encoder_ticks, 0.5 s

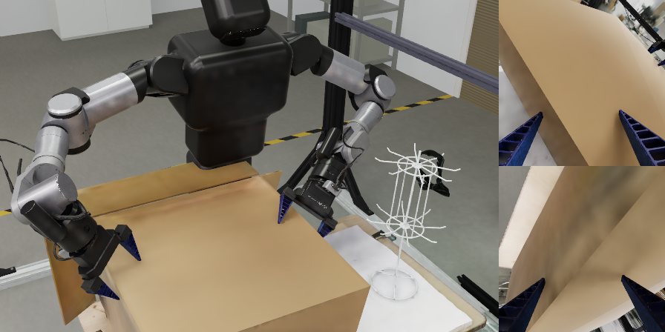R joints -35 -81 29 -55 -117 87 31, 343 -452 303, 3 46 -89, -60 72 35, 103. L joints -26 60 -56 -120 23 11 29, 349 7 273, 49 -78 -39, -55 -62 56, 103. Camera 1421 -718 1223, -76 41 -50, 48 88 0
1653,1128,2375,1424,715,3038,2402,103,1747,2729,1409,688,2308,2179,2380,103

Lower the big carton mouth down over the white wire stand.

1528,1133,2333,1479,706,3090,2320,103,1786,2700,1546,538,2207,2308,2387,103
